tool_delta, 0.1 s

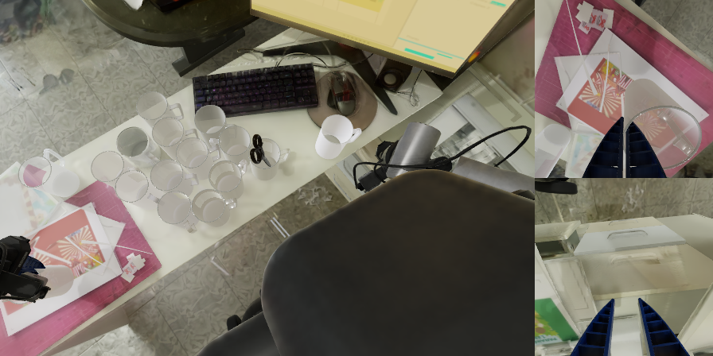R 352 905 276, 18 96 21, -56 -7 83, 30. L -508 751 -8, 8 100 -2, -34 1 -94, 2. Camera 889, 0 97 25, 100 0 0

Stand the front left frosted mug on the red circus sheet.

R500500500500500500501 L499504500500500501498
